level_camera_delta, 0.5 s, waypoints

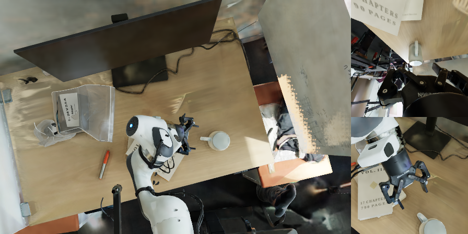R 73 1230 21, 65 75 -10, 15 0 99, 88. Camera 1408, -1 100 9, 100 1 0

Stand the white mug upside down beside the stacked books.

R500501501500500500500
